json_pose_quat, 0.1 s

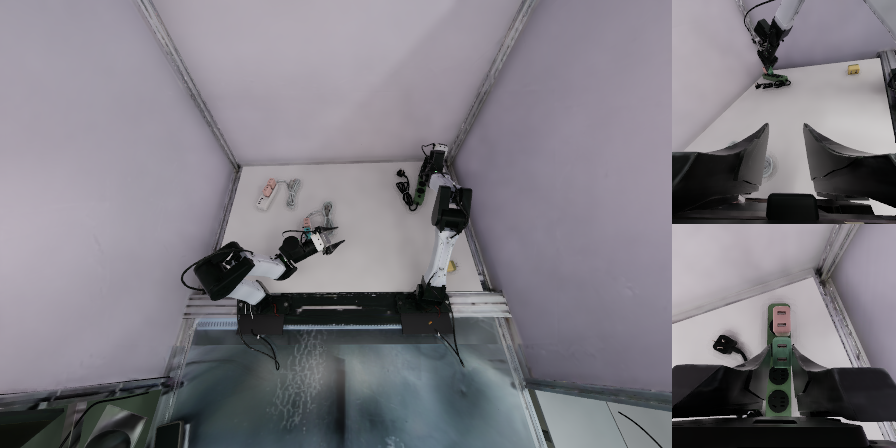R 609 -428 79, 81 -28 -52, -33 -94 -1, 26. L 224 9 169, 44 -90 7, -84 -44 -31, 47. Camera -190 -9 958, 50 3 -86, 0 -100 -4
{"right": {"position": [0.609, -0.428, 0.079], "rotation": [0.076, 0.859, -0.151, 0.483], "gripper": 0.026}, "left": {"position": [0.224, 0.009, 0.169], "rotation": [0.285, 0.514, -0.446, 0.675], "gripper": 0.047}}

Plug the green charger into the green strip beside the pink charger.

{"right": {"position": [0.596, -0.425, 0.050], "rotation": [0.075, 0.888, -0.151, 0.428], "gripper": 0.011}, "left": {"gripper": 0.048}}
